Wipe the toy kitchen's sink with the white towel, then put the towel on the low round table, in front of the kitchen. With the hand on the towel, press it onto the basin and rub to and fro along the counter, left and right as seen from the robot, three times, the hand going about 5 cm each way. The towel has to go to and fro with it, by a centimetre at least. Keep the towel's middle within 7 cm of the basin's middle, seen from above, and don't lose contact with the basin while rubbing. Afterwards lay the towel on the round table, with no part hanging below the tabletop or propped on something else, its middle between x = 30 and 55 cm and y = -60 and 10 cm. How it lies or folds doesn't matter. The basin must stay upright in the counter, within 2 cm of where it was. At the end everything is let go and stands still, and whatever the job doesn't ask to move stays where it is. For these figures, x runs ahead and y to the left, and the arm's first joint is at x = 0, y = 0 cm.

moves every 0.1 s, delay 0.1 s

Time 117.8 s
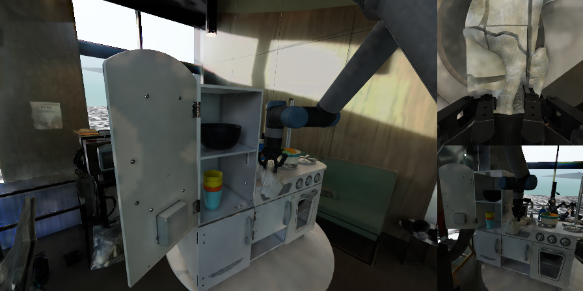C513 R563573437500600500600500506030

R536501524500431500490
R523502516499456500490
R512503505499480500490
R495504491499515500490
R481504479499542500490
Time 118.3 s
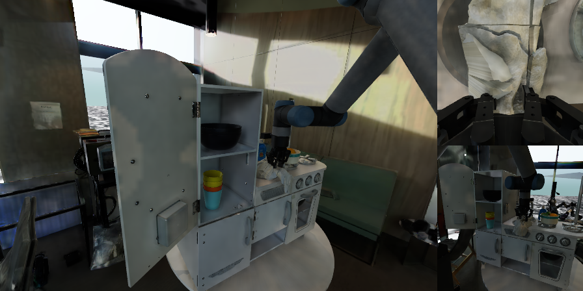C513 R569573441500600501591500542030

R467504475499564500490
R457503473499578500490
R456502479500574500490
R458501484500568500490
R473501489500544500490
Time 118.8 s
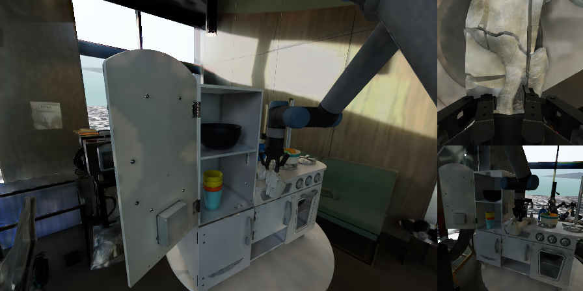C513 R560573435500600500598500480030

R487501493500520500490
R508502499499487500490
R524502503499461500490
R532502507499447499490
R535502510499442499490
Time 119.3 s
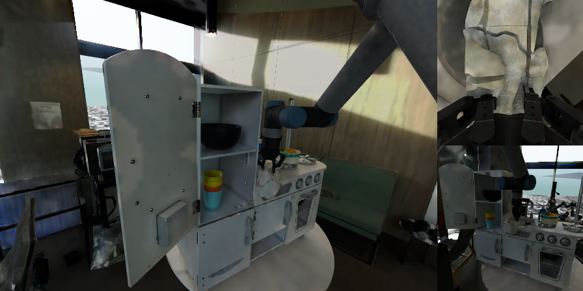C513 R559573435500600500598500481030

R524502507500460500490
R513501502500480500490
R506501499500493500490
R502501497
R500501497
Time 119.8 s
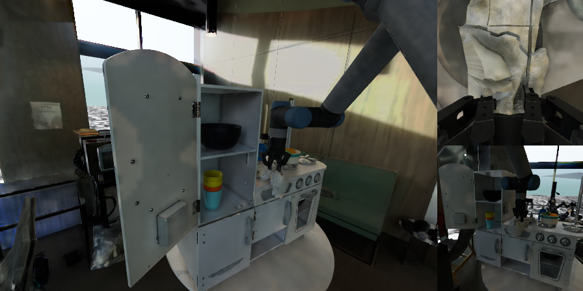C513 R565573437500600500599500511030

R500501497
R500501498
R500501498
hold
R500490498
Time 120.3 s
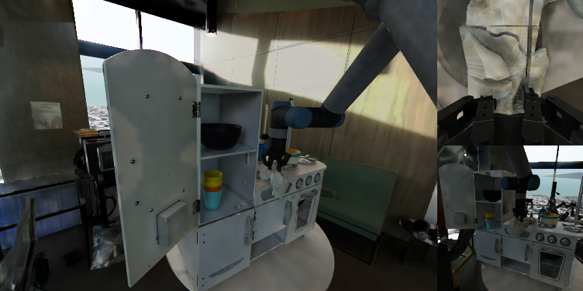C513 R565573436500600500599500510030

R501480497
R502459494
R503441491
R512431474500510500490
R521425458500520500490
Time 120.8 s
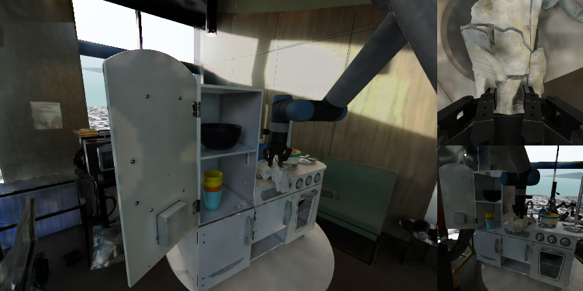C513 R566561433500600500600500508030

R533443436500537500490
R542461420500552500490
R545495414500564500490
R546523413500572500490
R538555429500572500490
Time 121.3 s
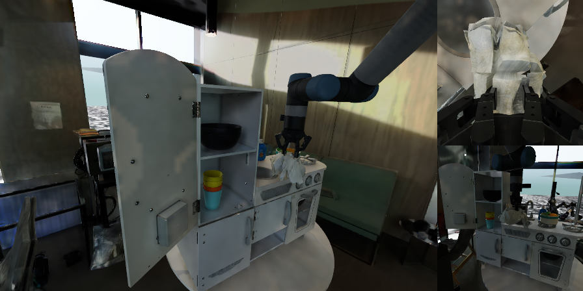C513 R577552411500600500590500456030

R530578446500570500490
R520595466500555500490
R512606481500542500490
R508612490500526500490
R505616495499515500490
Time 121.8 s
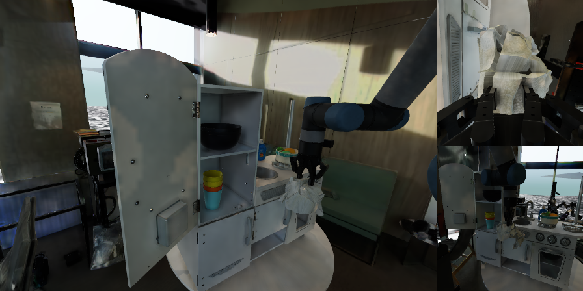C513 R583576401500600500555500417031

R504618498499508500490
R503619499499503500490
R503619499
R502619500
R502620500
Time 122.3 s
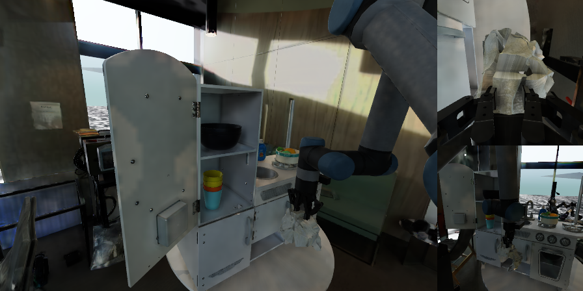C513 R584611401500600500550500413031

R502620500
R499620501
R497620503
R493617504
R490613506
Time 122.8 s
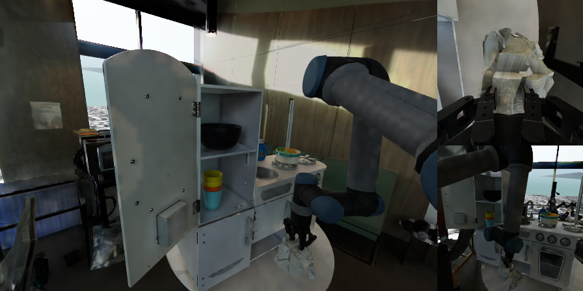C513 R583646402500600500550500413031

R489597505
R489582505
R490566504
R491555503
R493547502
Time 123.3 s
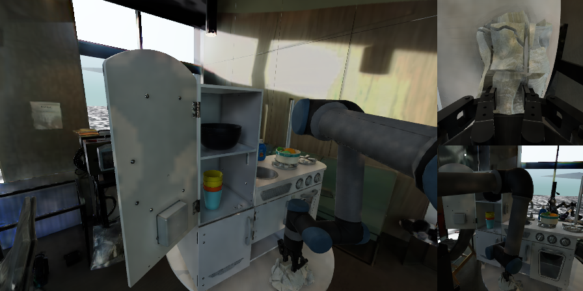C513 R580671404500600500550500413031

R493541501
R495531500
R497521499
R498514498
R498509497
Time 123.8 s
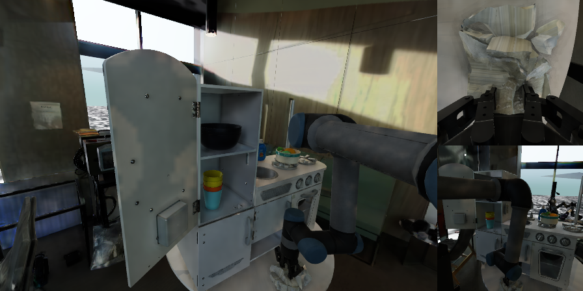C513 R579680405501600500550500413031

R499506497
R499505496
R499505496
R499505496
R499505496
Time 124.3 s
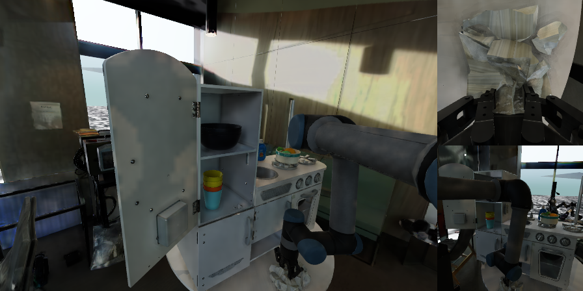C513 R579681405501600500550500413031

R499505496
R499504496
R499504496
R499504495
R499504495
R499504496499500500526
R499504496499500500526
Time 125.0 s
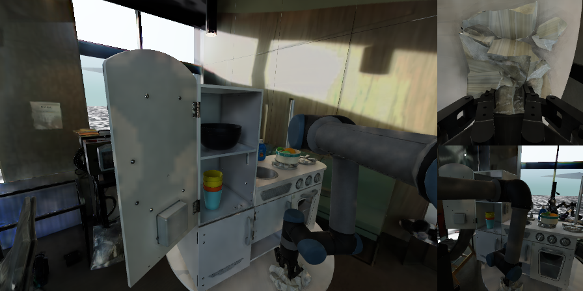C513 R579681405501600500550500413031

R499503496499500500526
R499502496499500500526
R499493496500500500520
R499483497500500500508
R501463496500500500529
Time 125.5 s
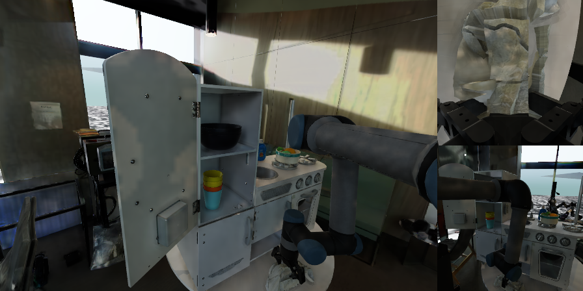C513 R579680404501600500550500413056

R502446496500500500529
R504428493500500500529
R507416490500500500529
R509415487501500500519
R510417485501500501506
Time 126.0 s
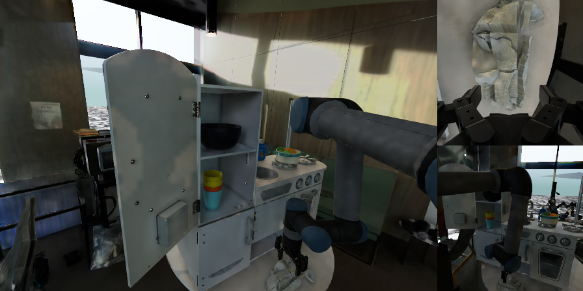C513 R580659401501600499550499413085

R509433487
R507449490
R505467495
R503480498
R502489500
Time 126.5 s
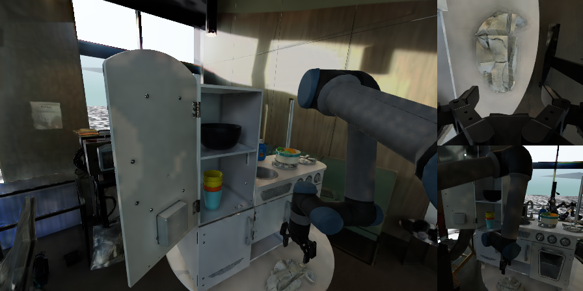C513 R582645398500600500550500413085

R502494502
R501496502
R501498503
R501498502
R501499502
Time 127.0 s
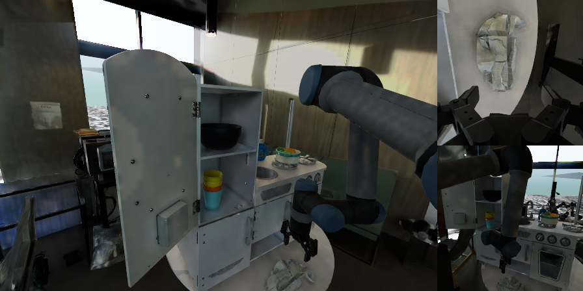C513 R582644398500600500550500413085

hold
hold
hold
hold
hold
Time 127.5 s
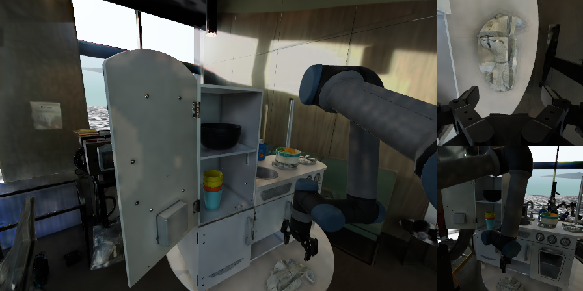C513 R582644398500600500550500413085

hold
hold
hold
hold
hold
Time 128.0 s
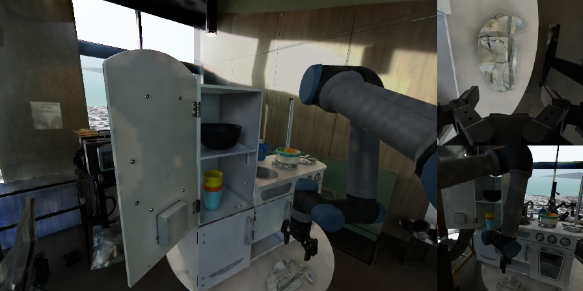C513 R582644398500600500550500413085

hold
hold
hold
hold
hold
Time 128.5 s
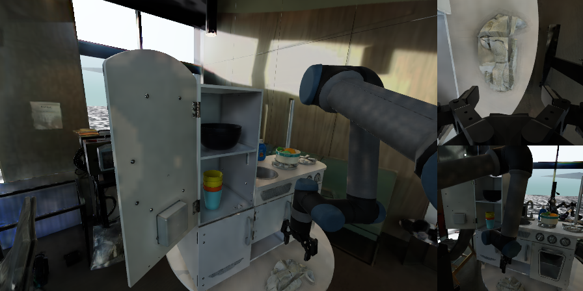C513 R582644398500600500550500413085

done
